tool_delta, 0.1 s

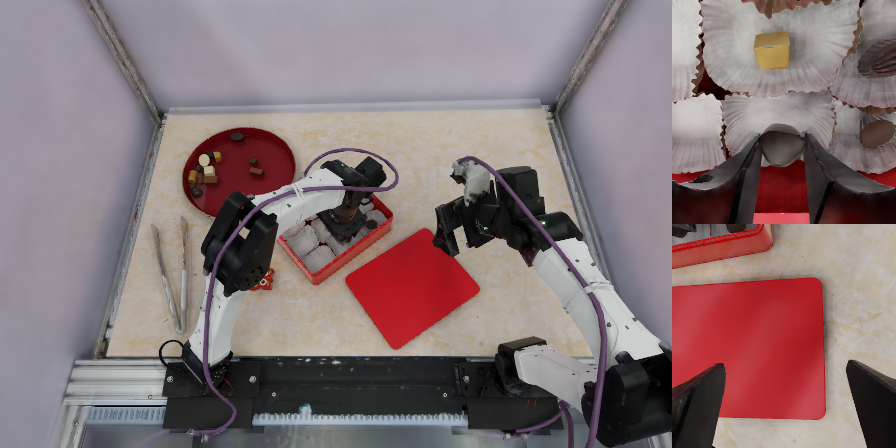R 216 792 422, -46 71 54, 84 14 53, 88. L -7 917 480, -14 96 22, 78 -3 62, 31. Camera 959, -3 87 49, 100 3 0

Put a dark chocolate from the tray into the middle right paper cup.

R500500500500500500501 L496496513504500501489
